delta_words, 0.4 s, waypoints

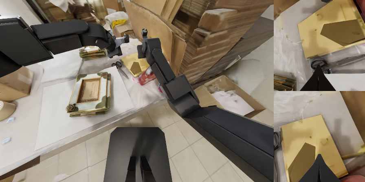R 43 325 481, -17 72 67, 97 2 24, 0. L -99 306 452, 35 81 47, 23 42 -88, 0. Base. Camera 438, 1 86 50, 100 -2 0

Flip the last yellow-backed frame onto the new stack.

R right 23 down 38 away 57 tipnear 3 cw 14 tipright 1 L right 2 down 6 away 3 tipaway 1 tipright 1
